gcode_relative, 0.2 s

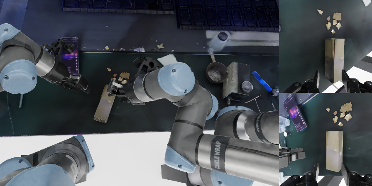R 259 33 161, 15 48 -86, -26 -82 -50, 48. L 300 160 116, -16 -52 -84, -24 -80 54, 48. Camera 19 16 872, 33 -8 -94, -3 -100 8

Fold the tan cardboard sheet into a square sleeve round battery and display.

M2
